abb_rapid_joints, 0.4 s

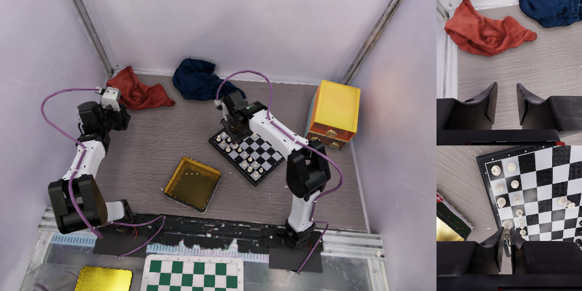R joints 35 107 89 -50 0 0, 330 -67 112, 30 22 -93, 59 -81 0, 12. L joints 18 71 42 3 24 12, 372 362 166, 90 -13 -41, -15 -99 0, 32. Camera -195 -34 991, 49 3 -87, 8 -100 1
T_ROB_R: MoveAbsJ [35.4,107.0,89.0,-50.5,0.4,0.0], vmax, fine, tool0;
T_ROB_R: g_MoveTo 11.6;
T_ROB_L: MoveAbsJ [18.0,71.3,41.9,2.9,23.9,12.1], vmax, fine, tool0;
T_ROB_L: g_MoveTo 32.1;

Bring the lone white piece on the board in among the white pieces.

T_ROB_R: MoveAbsJ [36.0,107.5,79.3,-39.6,0.5,0.1], vmax, fine, tool0;
T_ROB_R: g_MoveTo 0.0;
T_ROB_L: g_MoveTo 31.8;
